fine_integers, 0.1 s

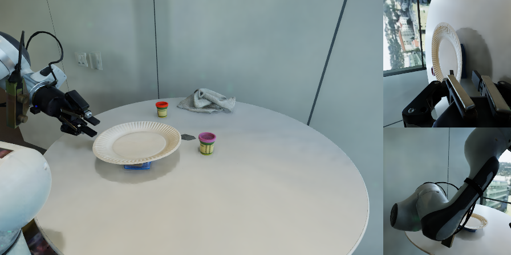R 322 96 82, 7 -90 -43, -2 43 -90, 39. Camera -62 -350 346, 84 33 -44, 38 -92 3
32244,9595,8218,-840,26142,-16525,3903

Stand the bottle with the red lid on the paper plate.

34333,10404,10843,-1088,26667,-15920,3963
